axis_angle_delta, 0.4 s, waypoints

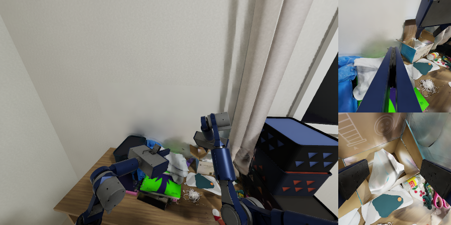R 606 -263 147, 36 -41 -84, -61 -78 12, 85. L 544 5 211, 71 -61 -37, -65 -76 0, 0. Base. Camera 106 0 621, 91 0 -41, 0 -100 1

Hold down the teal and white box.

right position: 0.4 0.3 -0.4; rotation: 0.67 -0.27 -0.69 5.1; gripper: 8.6
left position: 0.0 -0.5 -0.2; rotation: -0.78 -0.63 -0.04 0.8
base: 0.0 0.0 0.0
